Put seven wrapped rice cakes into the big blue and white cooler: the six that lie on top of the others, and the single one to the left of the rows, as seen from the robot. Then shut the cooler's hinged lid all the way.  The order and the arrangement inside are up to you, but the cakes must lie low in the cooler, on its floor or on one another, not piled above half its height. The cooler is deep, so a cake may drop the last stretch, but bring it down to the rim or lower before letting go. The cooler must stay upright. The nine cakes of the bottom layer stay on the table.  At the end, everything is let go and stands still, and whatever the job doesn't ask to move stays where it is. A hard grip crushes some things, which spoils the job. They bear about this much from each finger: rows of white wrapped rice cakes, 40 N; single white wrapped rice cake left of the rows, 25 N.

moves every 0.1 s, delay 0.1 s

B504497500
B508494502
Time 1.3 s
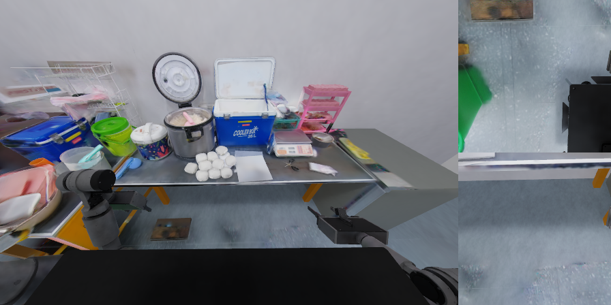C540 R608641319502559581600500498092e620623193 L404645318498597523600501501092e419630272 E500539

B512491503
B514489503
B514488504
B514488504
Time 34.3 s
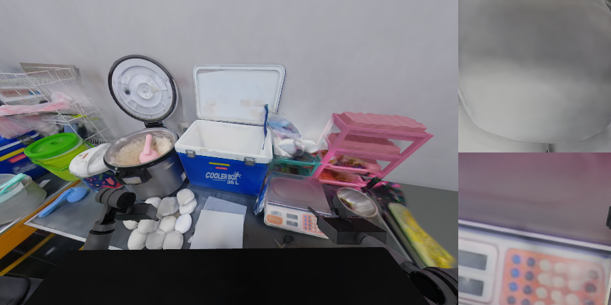C540 R602643320501559581600500499092e615626195 L397678319499599514600501505086e398640251 E500539

L500500500500500500484
L500500500500500500492
L500500500500500500492
L500500500500500500492
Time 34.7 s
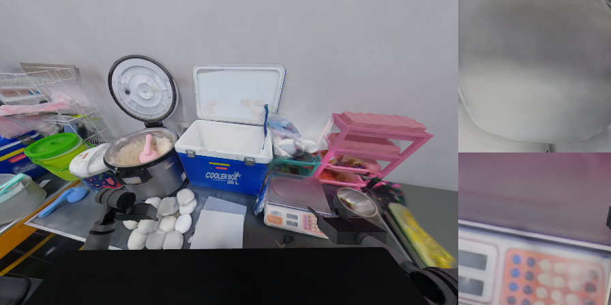C540 R602643320501559581600500499092e615626195 L397678319499599514600501505086e398640251 E500539

hold
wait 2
L500482500
L500465500
L508456505502501500490
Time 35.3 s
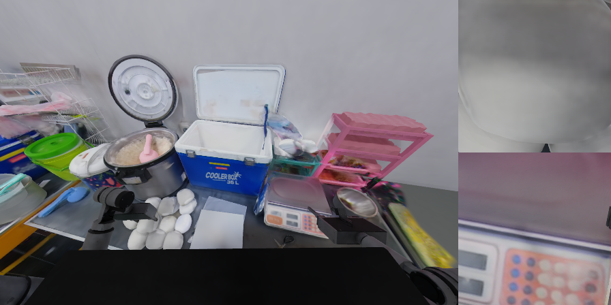C540 R602643320501559581600500499092e615626195 L397672319499599514600501505086e399639256 E500539

L516455509503502500490
L528453516506505499490
L537452521508507498490
L541451523508507498490
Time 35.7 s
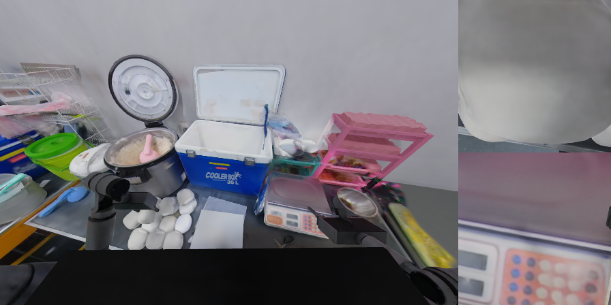C540 R602644320501559581600500499092e615626195 L408653324502598521600499497086e405633271 E500539

L541451523508507499490
L541451523509507499490
L541451522509507498490
L542451522508507498490
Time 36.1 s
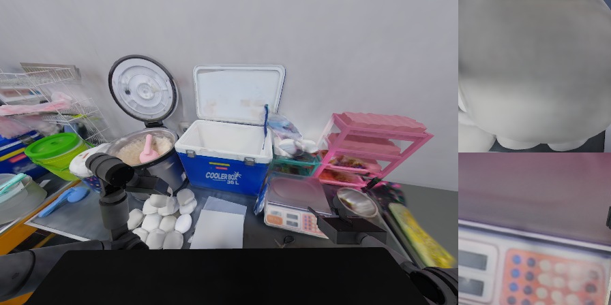C540 R602644320501559581600500499092e615626195 L426632334507594532599498487086e416623286 E500539

L542451522508507499490
L541451522509508499490
L541451522509508498490
L541451523509507498490e528464518
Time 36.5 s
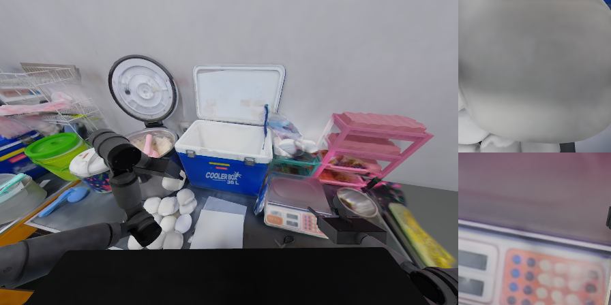C540 R602644320501559581600500499092e615626195 L443613343512590542597498476086e427609297 E500539

L542451524509507498490e526464515
L541455531509506498490
L540459537509506498490
L536466545510506497490
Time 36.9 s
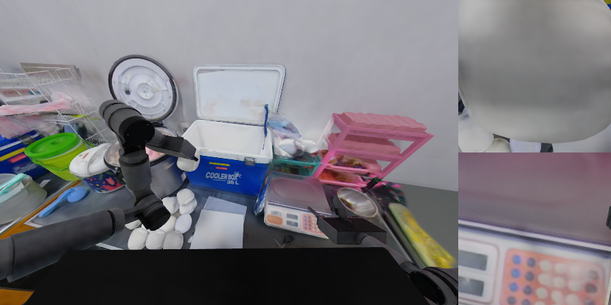C540 R602644320501559581600500499092e615626195 L460594356518584551594500467086e435597303 E500539

L533472550510505496490
L530482555509504496490
L529489558509503496490
L526504555507502497490
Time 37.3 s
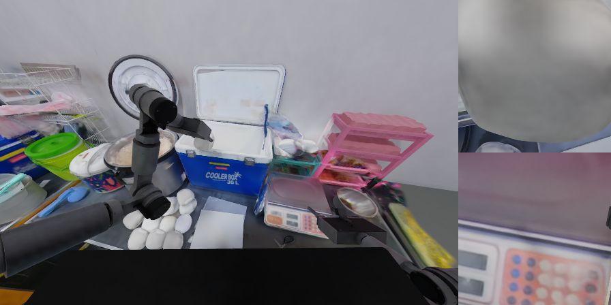C540 R602644320501559581600500499092e615626195 L474587380527575561592499461086e435591306 E500539

L524516551505502498490
L520529545503501499490
L518538539502501499490
L516543534
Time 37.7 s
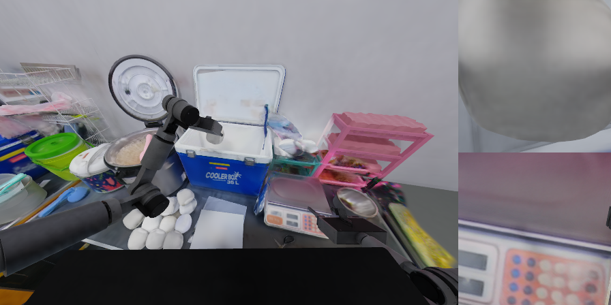C540 R602644320501559581600500499092e615626195 L483598399530571564591499458086e433591306 E500539

L515545532
L513539528
L511533525
L507516514501500500514
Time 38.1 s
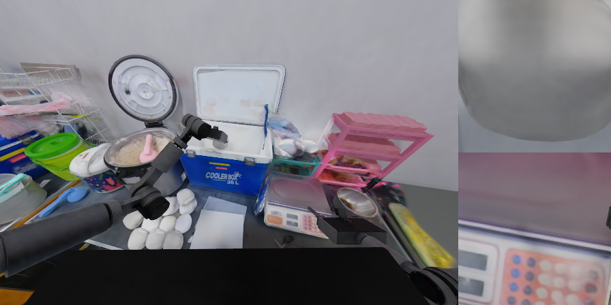C540 R602644320501559581600500499092e615626195 L488617411530571564591499458086e434592306 E500539

L502502504501500500507
L501498501
hold
hold
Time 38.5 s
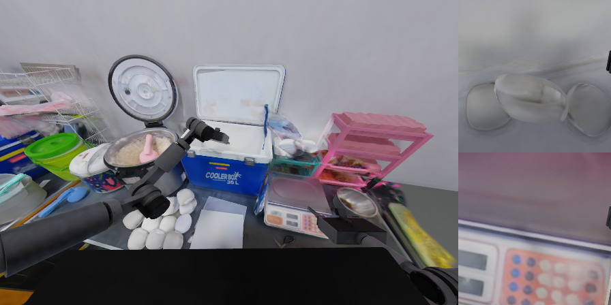C540 R602644320501559581600500499092e615626195 L489617412530571564591500458092e434591306 E500539

hold
hold
hold
hold
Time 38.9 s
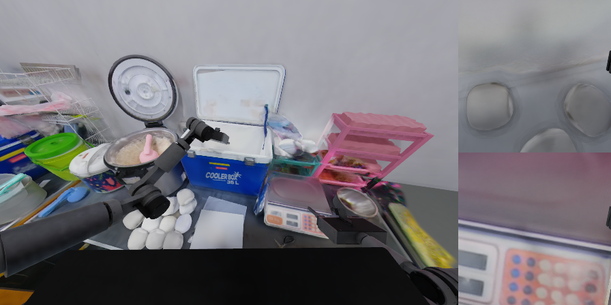C540 R602644320501559581600500499092e615626195 L489617412530571564591500458092e434591306 E500539

hold
hold
L494486487
L488473475
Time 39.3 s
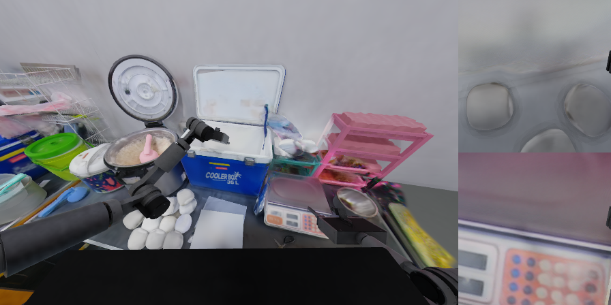C540 R602644320501559581600500499092e615626195 L488614410530570564591499458092e434592306 E500539

L483463465
L480458459
L478460453498499501500
L476465449497499502500
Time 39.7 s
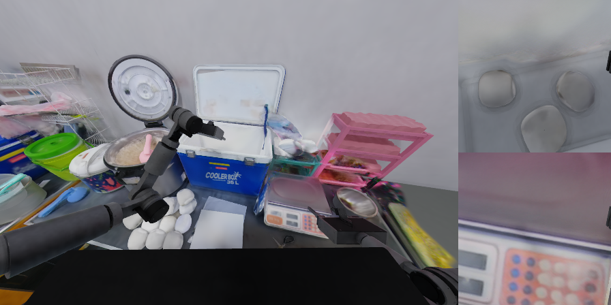C540 R602644320501559581600500499092e615626195 L480597393529571564591500459092e433595305 E500539

L474479445495498503500
L472493441493497503500
L470509442490496503500
L469519444489496504500
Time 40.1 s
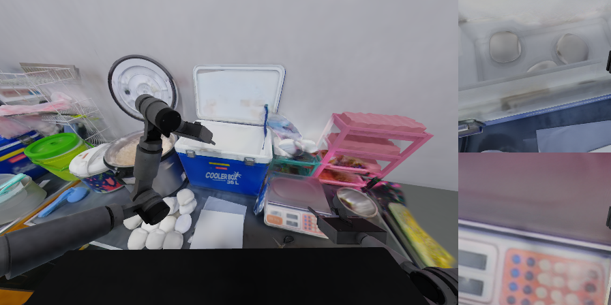C540 R602644320501559581600500499092e615626195 L469593369524578558593499462092e434597303 E500539

L468534453487493504500
L468546463486490504500
L471557477486488503500
L474562489486487503500
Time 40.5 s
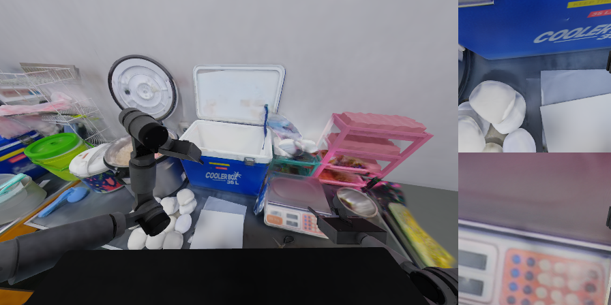C540 R602644320501559581600500499092e615626195 L455614353511590542597498478092e433607297 E500539

L475564495486487503500
L475564497486487502500
L475564497486487502500
L476564497487486502500
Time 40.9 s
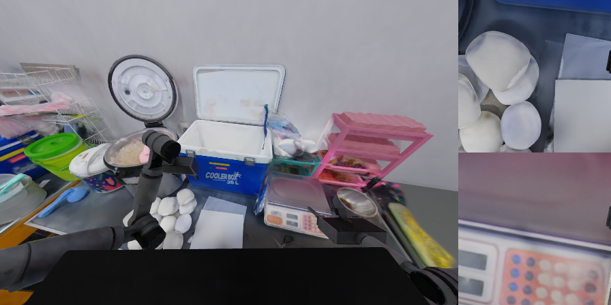C540 R602644320501559581600500499092e615626195 L446638352503597526600498495092e428616291 E500539

L480554498489488502500
L483544498491491501500
L492523499495496500500
L498506499
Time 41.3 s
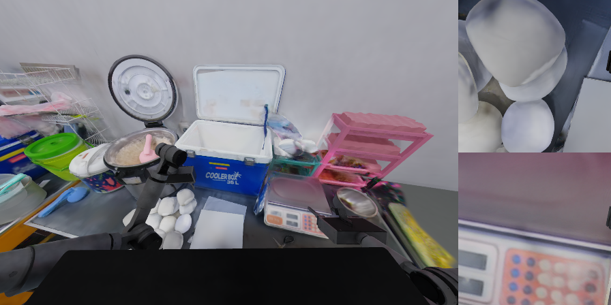C540 R602644320501559581600500499092e615626195 L438657351498599513600500509092e425620288 E500539

hold
hold
hold
L499508500503489501500
L497515501506479502500
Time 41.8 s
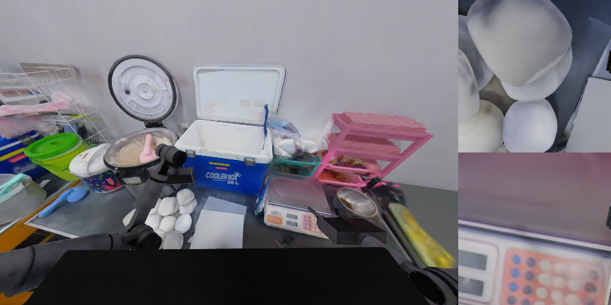C540 R602644320501559581600500499092e615626195 L439657351497599515599500516092e426622286 E500539

L497519499506477503500
L498518500506477503500
L499520500505480502500
L498522499505482502500
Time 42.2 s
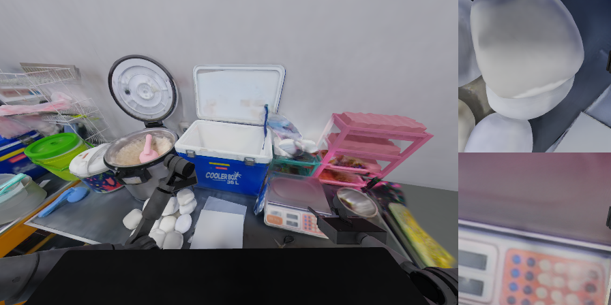C540 R602644320501559581600500499092e615626195 L437665352488597521588501548092e430626279 E500539

L498521499503488501500
L500519499501495500500
L500518500
L499519499
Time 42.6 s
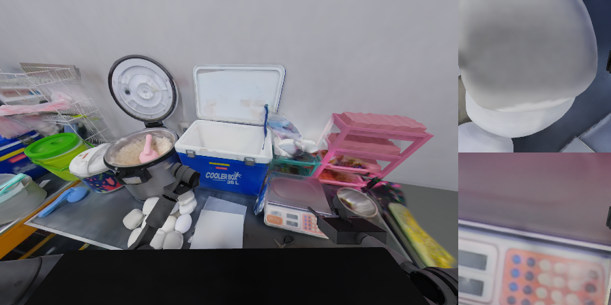C540 R602644320501559581600500499092e615626195 L437674352484596523582500557092e431628274 E500539

L499511500500500500492
L501504500500500500492
L500500500500500500484
L500500500500500500484
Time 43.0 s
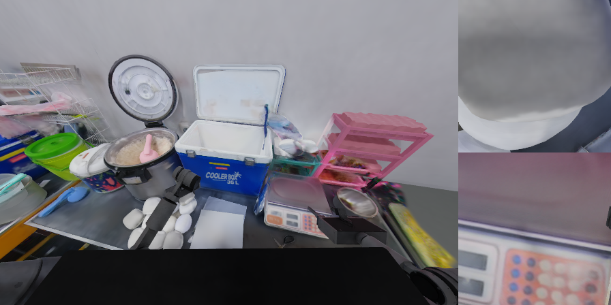C540 R602644320501559581600500499092e615626195 L437676351484596523582500557085e430629273 E500539

L499499500500500500484
L499499500500500500492
L500500500500500500492
L500500500500500500492
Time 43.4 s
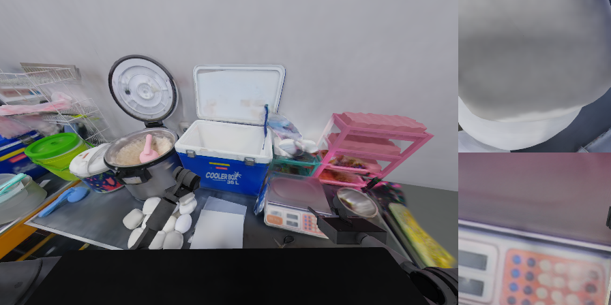C540 R602644320501559581600500499092e615626195 L437676351484596523582500557085e430629273 E500539

hold
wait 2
L500483500
L500466500
L498455497501504500490
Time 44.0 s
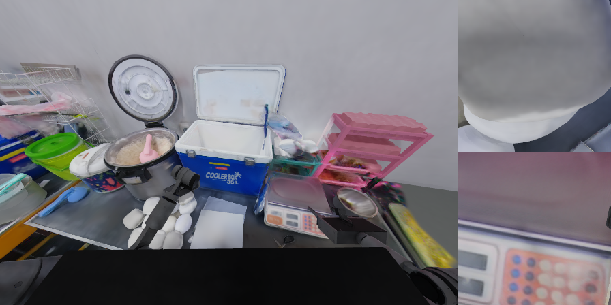C540 R602644320501559581600500499092e615626195 L437670351484596522582500557085e430628275 E500539

L496452492502507500490
L492447485505514501490
L490442480507520501490
L500440485507522501490
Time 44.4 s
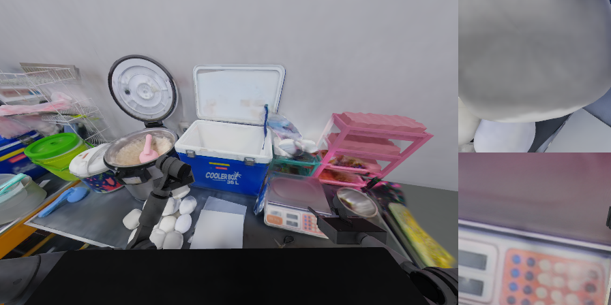C540 R602644320501559581600500499092e615626195 L434647345489594531592498539085e430625280 E500539

L511439492507523501490
L525441501507523500490
L535445508507521500490
L540446511508521500490e524466522
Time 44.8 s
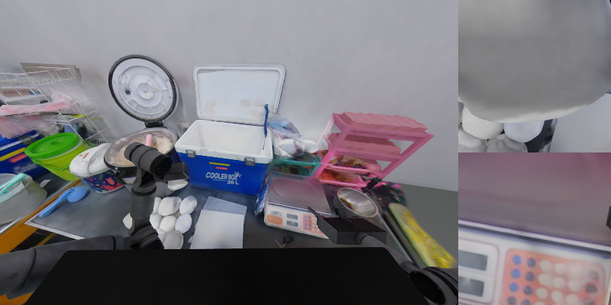C540 R602644320501559581600500499092e615626195 L444623345501590543600496507085e432616289 E500539

L540447511507522500490e524464520
L541449513507521500490
L541449516508520500490
L541454525508517499490
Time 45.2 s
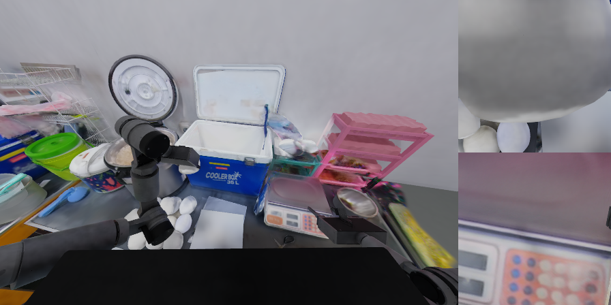C540 R602644320501559581600500499092e615626195 L461602351514586549597498475085e440602297 E500539

L542459533509515499490
L540467541509511498490
L537474547509508496490e491480514
L535485552509506496490e487486512
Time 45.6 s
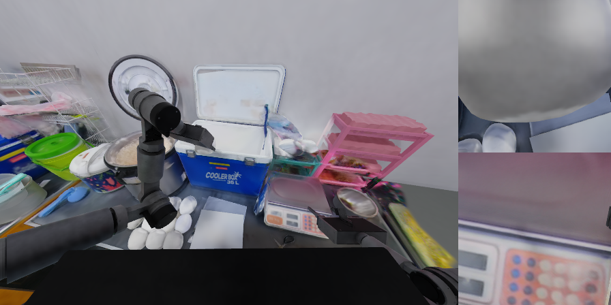C540 R602644320501559581600500499092e615626195 L478588368527578556590500457085e441592303 E500539

L533493555508504496490
L530508552506503497490
L528518548505502498490
L524531541
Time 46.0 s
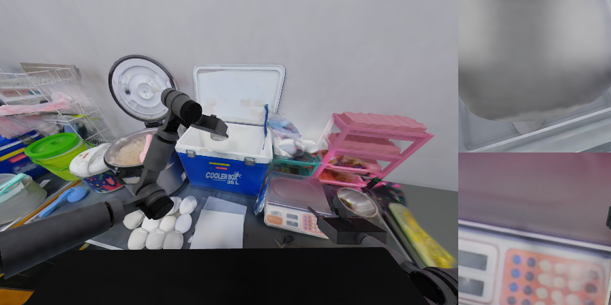C540 R602644320501559581600500499092e615626195 L491591390532571562588500453085e439588305 E500539

L520538536
L518542534
L517544533
L516538528
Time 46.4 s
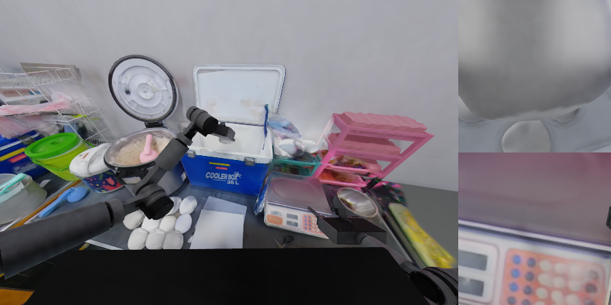C540 R602644320501559581600500499092e615626195 L499609405533571562588500453085e439588305 E500539

L514532524
L508516513501501499514
L503502504501501499508
hold
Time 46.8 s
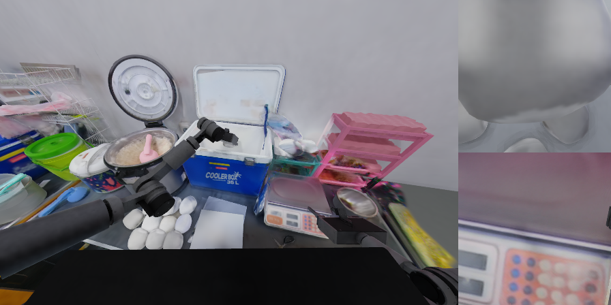C540 R602644320501559581600500499092e615626195 L502617411534570562588500453092e440585306 E500539

hold
hold
hold
hold
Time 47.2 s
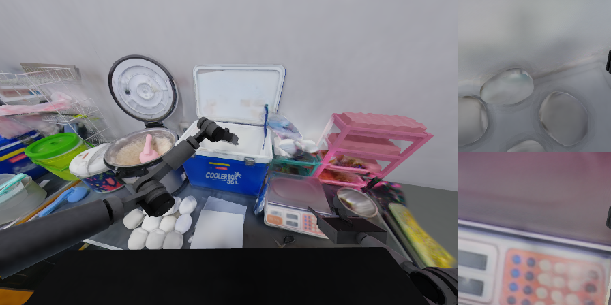C540 R602644320501559581600500499092e615626195 L502617411534570562588500453092e440585306 E500539

hold
hold
hold
hold
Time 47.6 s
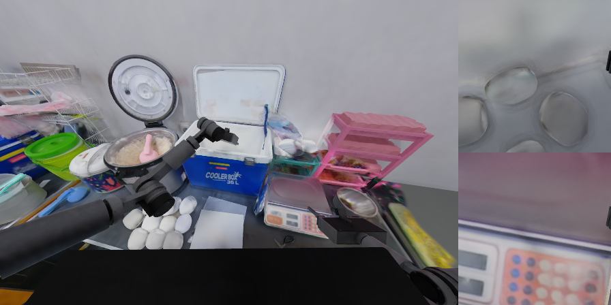C540 R602644320501559581600500499092e615626195 L502617411534570563588500453092e440586305 E500539

L494487488
L488475476
L482466466
L478461459
L476461456498499501500
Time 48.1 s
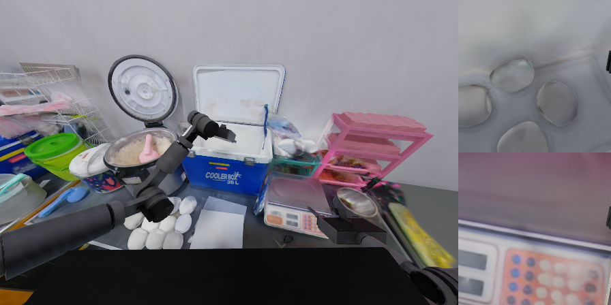C540 R602644320501559581600500499092e615626195 L496602398534570563588500452092e438591304 E500539

L475465454497499502500
L472476450496498502500e495503501
L468487446495497502500e495505500
L464502446493496504500
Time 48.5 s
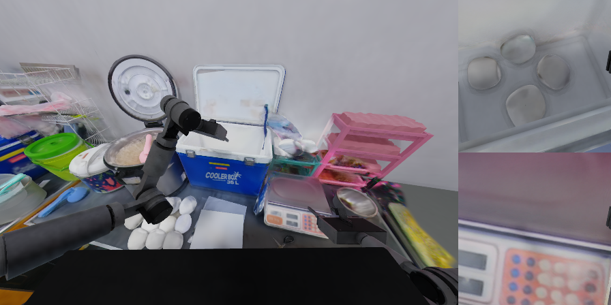C540 R602644320501559581600500499092e615626195 L482591374529575559590500456092e437594303 E500539

L464512447491495505500
L462521452491493504500
L459527456492491503500
L457536464493488502500
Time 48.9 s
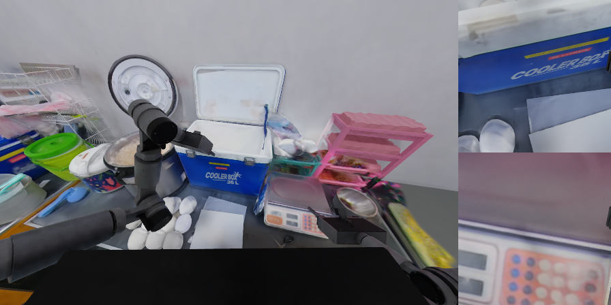C540 R602644320501559581600500499092e615626195 L468599356521582553593500464092e436601300 E500539

L456541472493486501500
L455546480494484501500
L455548486496483501500
L455549487496482501500
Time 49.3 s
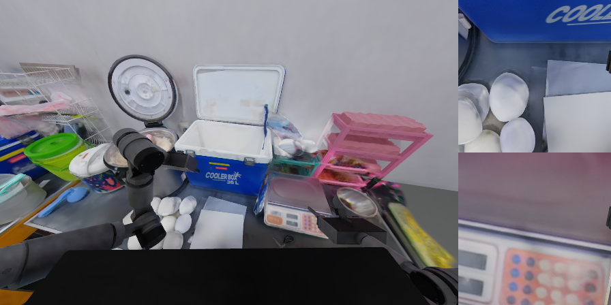C540 R602644320501559581600500499092e615626195 L449617346508587549599499487092e429615292 E500539

L455549487496482500500
L456549487496483500500
L456549486495483500500
L456548486495483500500
